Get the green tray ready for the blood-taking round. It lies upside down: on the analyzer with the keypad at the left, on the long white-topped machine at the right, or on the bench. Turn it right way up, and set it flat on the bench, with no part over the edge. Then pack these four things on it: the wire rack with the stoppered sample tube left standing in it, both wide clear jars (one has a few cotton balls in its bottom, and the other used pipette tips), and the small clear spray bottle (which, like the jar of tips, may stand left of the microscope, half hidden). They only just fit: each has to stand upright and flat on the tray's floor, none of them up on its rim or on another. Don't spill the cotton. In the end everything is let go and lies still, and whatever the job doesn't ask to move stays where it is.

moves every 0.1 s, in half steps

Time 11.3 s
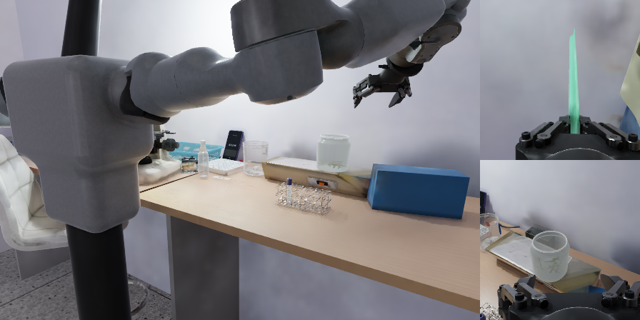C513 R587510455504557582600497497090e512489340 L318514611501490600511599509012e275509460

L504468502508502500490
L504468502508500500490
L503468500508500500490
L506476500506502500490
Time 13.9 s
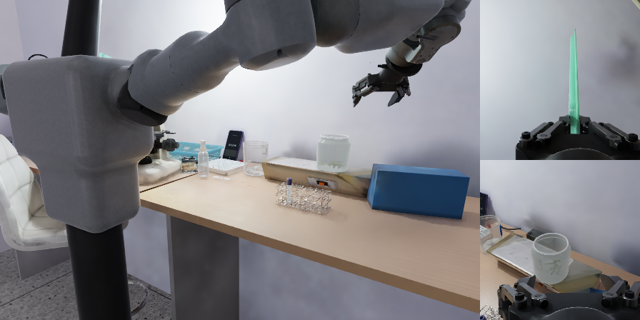C513 R587510455504557582600497497090e509479340 L352481598545497589433565536012e274500456

R503506494 L548464478513514532490
L550470475512516530490
L553468475513516532490
Re494474505 L550468475514516530490
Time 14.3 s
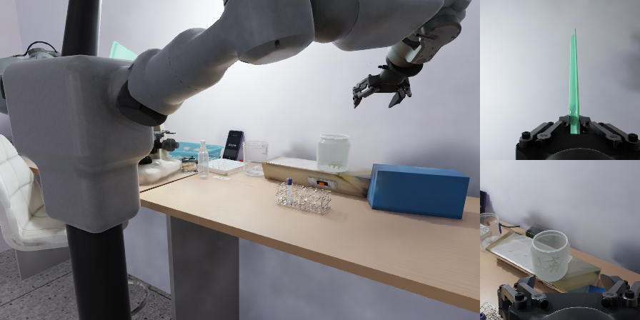C513 R587510455504557582600497497090e509477340 L363475593555501583425543549012e274500459

Re494470505 L552470474516518529490
R503502497 L550472475516518529490e502512531
L549472476516516529490e503514535
L548468475517516528490
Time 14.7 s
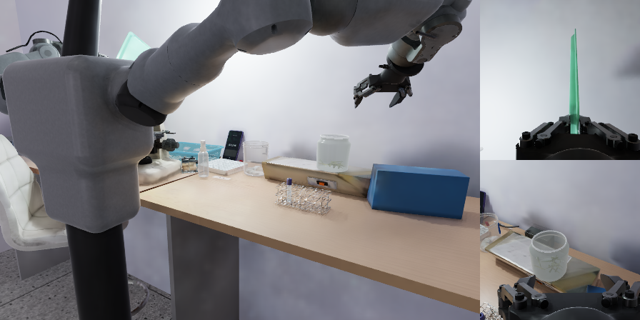C513 R588510454505557582600497497090e508474341 L373470587565506576425519563012e275501465

L549472474520518528490
Re494478505 L552474474520518528490
Re493476504 L552478474519518526490
R502504496 L551476472520520525490
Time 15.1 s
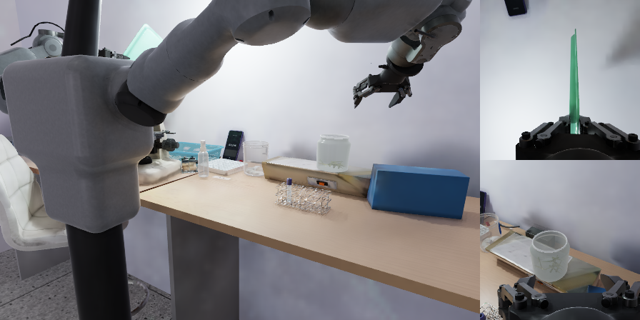C513 R587510455504557582600497497090e508472341 L385465581574510567434494574012e276501473

L549480474520520525490
L551480472520520522490e514512553
L552480471520520522490e516514556
L551482469522520521490
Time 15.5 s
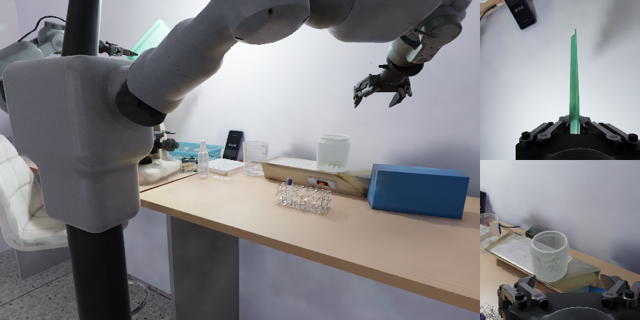C513 R587510454504557582600497497090e507471341 L396462574581515557449470581012e278502483

L551482469522520521490
R471494513507492490500e482490489 L549482471520520519490
R444486525512484481500e468498478 L546484471521520516490
R448492515508486485500 L530488483515512510490
